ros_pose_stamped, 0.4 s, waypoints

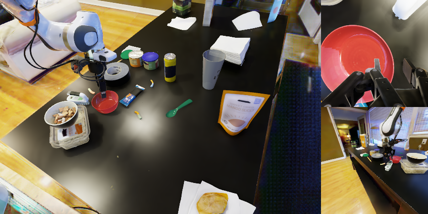R 544 12 37, -27 -6 -96, 60 77 -22, 40. Camera 114 -525 614, 59 32 -74, 42 -90 -5
pose: {position: {x: 0.5436, y: 0.0117, z: 0.0369}, orientation: {x: -0.334, y: -0.932, z: 0.077, w: 0.118}}
gripper: {position: 0.0400}

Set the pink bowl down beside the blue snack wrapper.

pose: {position: {x: 0.5549, y: 0.0153, z: 0.1092}, orientation: {x: -0.333, y: -0.932, z: 0.078, w: 0.122}}
gripper: {position: 0.0741}
